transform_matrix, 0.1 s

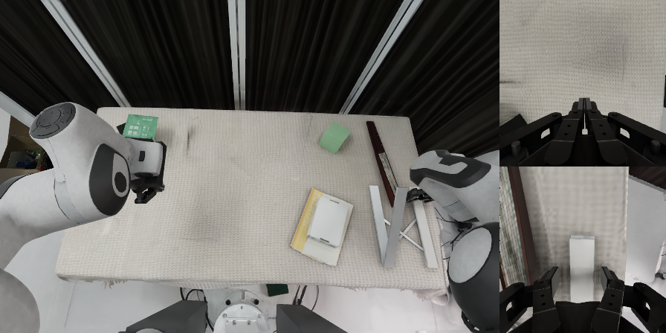R 471 -562 26, 2 1 -100, 5 -100 -1, 50. L 423 227 204, 1 -16 -99, -100 -4 0, 1. Camera 234 -2 863, 36 0 -93, 4 -100 2
right matrix: 0.999 0.048 0.020 0.471 0.048 -0.999 0.006 -0.562 0.020 -0.005 -1.000 0.026; gripper: 0.050
left matrix: 0.044 -0.999 0.005 0.423 -0.986 -0.045 -0.159 0.227 0.159 0.002 -0.987 0.204; gripper: 0.001

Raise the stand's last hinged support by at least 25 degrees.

right matrix: 0.999 0.040 -0.001 0.474 0.040 -0.999 0.004 -0.564 -0.001 -0.004 -1.000 0.027
left matrix: 0.045 -0.999 0.006 0.424 -0.986 -0.045 -0.159 0.226 0.159 0.001 -0.987 0.204; gripper: 0.000
